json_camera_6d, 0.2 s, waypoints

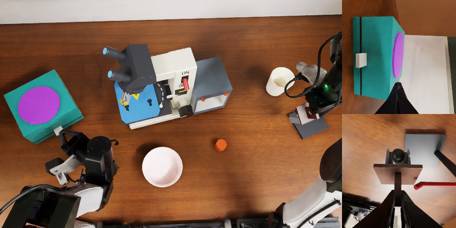R 396 -12 784, 4 50 87, 92 -35 16, 8. L -302 56 801, -76 -50 41, -15 -48 -86, 0. Camera 888, 1 -37 -93
{"right": {"position": [0.396, -0.012, 0.784], "rotation": [-0.381, -0.793, 0.476, 0.923, -0.351, 0.155], "gripper": 0.008}, "left": {"position": [-0.302, 0.056, 0.801], "rotation": [-0.633, 0.717, -0.291, -0.150, -0.482, -0.863], "gripper": 0.000}}

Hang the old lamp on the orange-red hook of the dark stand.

{"right": {"position": [0.408, -0.016, 0.787], "rotation": [-0.371, -0.781, 0.502, 0.927, -0.349, 0.141], "gripper": 0.000}, "left": {"position": [-0.311, 0.043, 0.802], "rotation": [-0.734, 0.566, -0.377, -0.090, -0.630, -0.772], "gripper": 0.058}}
